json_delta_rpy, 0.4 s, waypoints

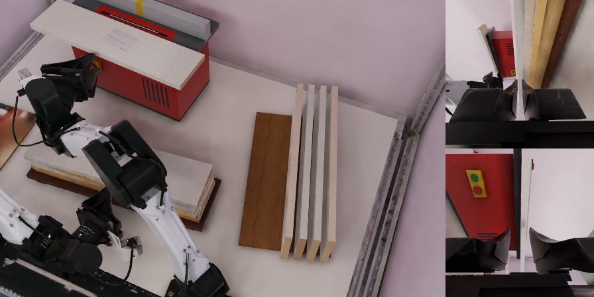R 390 126 230, 97 22 -2, 1 2 100, 40. L 140 -19 104, 97 -23 -13, -13 1 -99, 6. Camera -309 -439 1073, 55 18 -82, 31 -95 0

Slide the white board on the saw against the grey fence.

{"right": {"position": {"x": 0.6, "y": -6.4, "z": 12.0}, "rotation": {"roll": 0.9, "pitch": -0.6, "yaw": -1.7}, "grip": 0.00}, "left": {"rotation": {"roll": -0.1, "pitch": 0.0, "yaw": 0.0}}}
